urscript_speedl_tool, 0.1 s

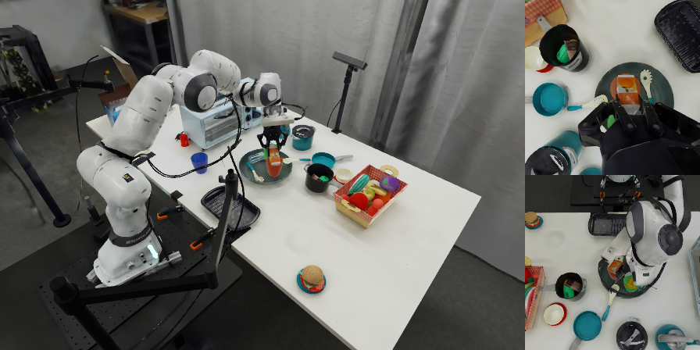R 50 869 1130, 6 93 -36, -98 -1 -18, 40. Camera 977, 0 66 75, 100 0 0

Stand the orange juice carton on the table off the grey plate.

speedl(in_tool([0.000, 0.000, 0.000, -0.02, -0.02, 0.02]), a=5)
rq_move(140)
